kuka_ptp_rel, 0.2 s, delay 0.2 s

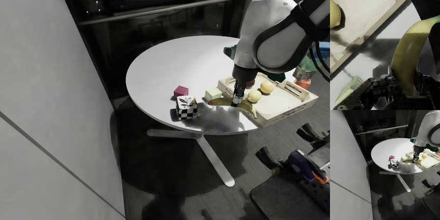R joints 5 15 8 -142 -4 157 -26, 462 115 93, 0 0 -100, -70 72 0, 31. Camera 141 525 527, 66 -25 -71, -41 -91 -7

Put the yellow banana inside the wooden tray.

PTP_REL {A1 -0.13, A2 0.00, A3 0.11, A4 -0.05, A5 -0.06, A6 0.03, A7 0.03}
GRIP(0.4)
